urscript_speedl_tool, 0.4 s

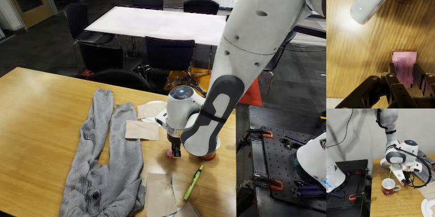R 53 675 389, 0 100 0, 5 0 -100, 33. Camera 696, 0 72 69, 100 -1 0

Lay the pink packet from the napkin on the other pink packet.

speedl(in_tool([0.002, 0.000, 0.001, 0.00, 0.00, 0.00]), a=5)
rq_move(255)
